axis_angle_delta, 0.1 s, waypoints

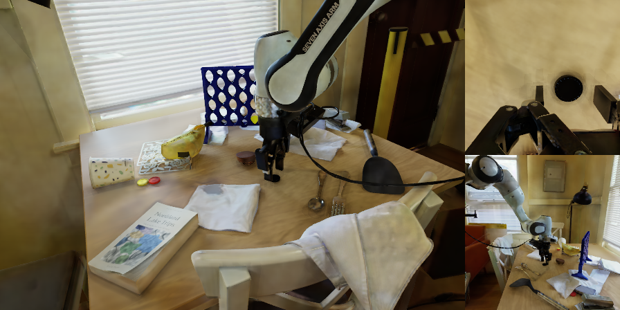R 591 185 22, 0 0 -100, -18 98 0, 58. Camera 161 717 451, 65 -59 -48, -70 -71 -7

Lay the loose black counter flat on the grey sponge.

position: -0.3 0.0 -0.8; rotation: -0.72 -0.04 0.70 0.4; gripper: 5.8
